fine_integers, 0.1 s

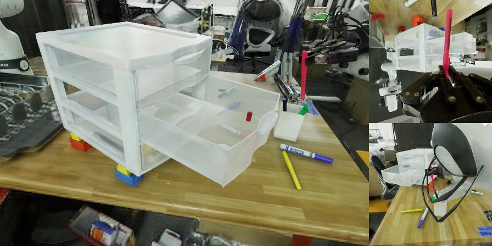R 541 -17 257, 20 93 -29, -97 23 4, 12. Camera 182 519 415, 75 -39 -54, -45 -89 3
54129,-1731,25729,-12106,15732,9445,1214

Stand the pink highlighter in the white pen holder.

55881,-2917,25202,-12161,14281,10148,10
